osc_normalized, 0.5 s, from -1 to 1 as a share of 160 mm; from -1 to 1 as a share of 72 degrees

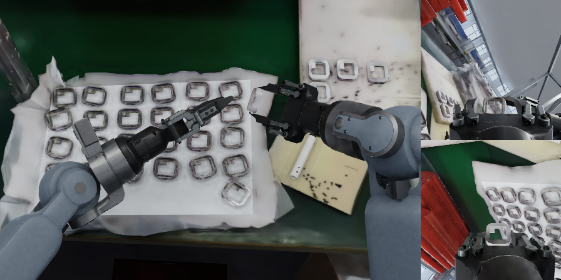R 693 -102 197, 54 59 -61, -84 27 -48, 43. L 688 -43 204, 55 -83 9, -48 -22 85, 64. Camera 228 -42 989, 44 2 -90, 5 -100 0

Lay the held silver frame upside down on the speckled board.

[0.246, -0.563, -0.217, -0.455, -0.210, 0.232, 0.44, -0.376, 0.067, -0.239, 0.306, -0.069, 0.025, -0.26]
